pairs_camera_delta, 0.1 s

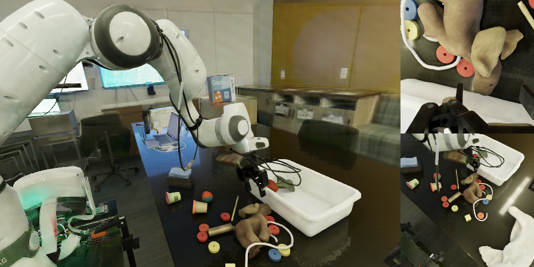R 212 225 751, 27 96 12, -47 2 88, 72. Camera 555, -7 -95 -30

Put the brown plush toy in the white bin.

position x=+14 y=+41 z=+5 rotation rx=+0.9 ry=-0.1 rz=-1.6 grip=+1
